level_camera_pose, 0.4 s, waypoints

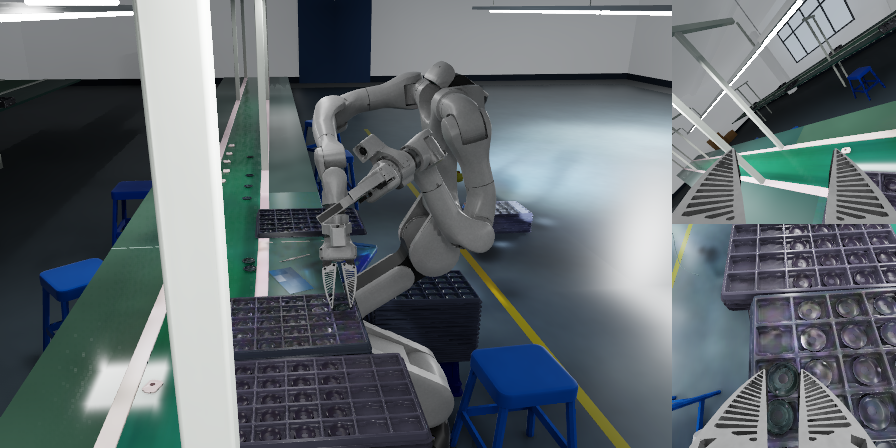R 14 752 1439, 6 90 -43, -100 3 -6, 41. L 2 388 1165, -65 20 -74, -50 61 61, 119. Camera 851, 0 34 94, 100 0 0
R503688610506590457400503494041 L501597541435520426450561561119

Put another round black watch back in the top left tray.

R507688608505591458401500488036
